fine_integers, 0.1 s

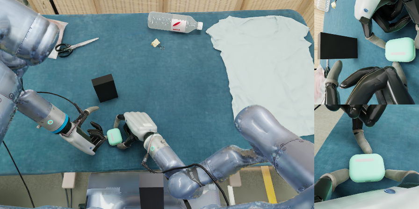R 282 113 12, -18 77 -62, 97 24 2, 52, tips -4 90 127, -13 136 145, -27 84 109, -35 83 78, -49 86 64. L 304 164 62, 76 -15 -63, -65 -20 -74, 92, tips 29 70 138, 40 149 145, 49 71 98, 49 79 70, 60 81 55. Camera 10 0 734, 47 -2 -88, -2 -100 1
28155,11272,1181,-14351,-18529,-7199,5229,-366,9045,12709,-1345,13597,14470,-2721,8381,10858,-3541,8253,7798,-4942,8648,6388,30433,16380,6204,-18800,16492,-10388,9220,2896,7016,13779,3959,14929,14502,4889,7084,9769,4943,7918,7011,6049,8121,5477

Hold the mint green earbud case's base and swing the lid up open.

27951,11445,1183,-14263,-18529,-7150,216,-371,9020,12738,-1347,13572,14468,-2721,8381,10858,-3538,8253,7792,-4942,8647,6388,30476,15961,6424,-18879,16467,-10522,9743,2886,7078,13742,3984,14853,14510,4889,7084,9769,4943,7918,7011,6049,8121,5477
